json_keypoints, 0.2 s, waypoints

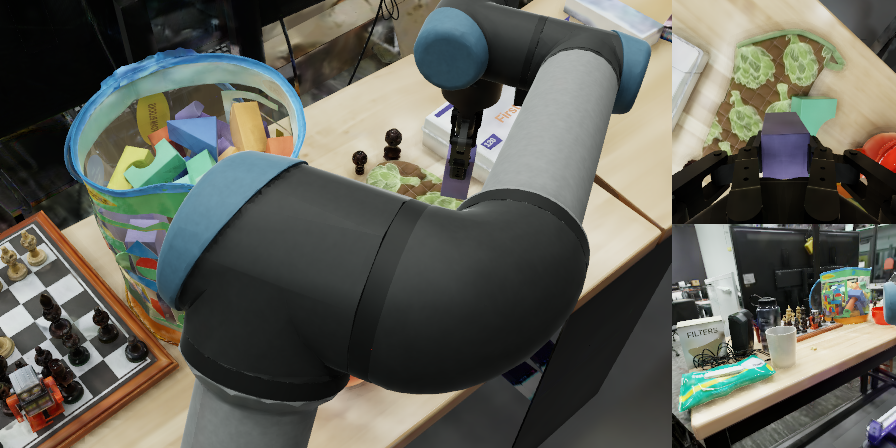R 444 -583 190, -6 4 -100, -61 79 7, 31. Camera -5 -1 892, 50 -41 -76, -63 -78 0
{"arm": {"points": [451.0, -588.6, 309.7, 459.1, -603.6, 188.2, 428.3, -563.2, 191.8]}}

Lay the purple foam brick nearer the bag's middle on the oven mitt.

{"arm": {"points": [420.2, -628.3, 244.6, 418.4, -630.3, 124.2, 406.3, -614.3, 125.8]}}
